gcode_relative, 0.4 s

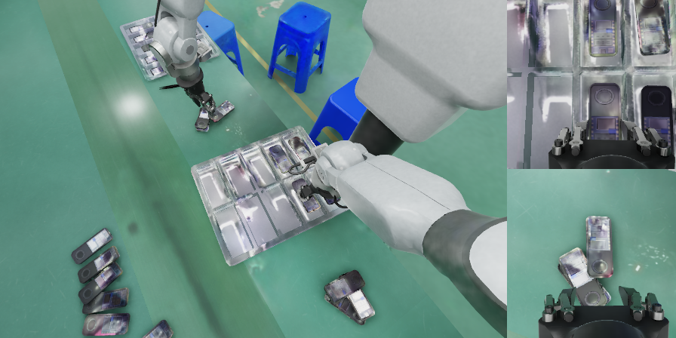R 357 -418 85, -13 -14 -98, -31 95 -9, 62. L 229 11 37, -3 -21 -98, -99 11 1, 46. Camera 522 177 755, -25 -40 -88, -85 52 0

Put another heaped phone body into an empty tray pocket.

T1 G91 G1 X-54.8 Y-13.8 Z-27.9 A-6.1 B-5.7 C0.2 S62.8
T2 G91 G1 X-0.4 Y-0.3 Z-8.5 A-0.1 B-0.1 C0.6 S35.3
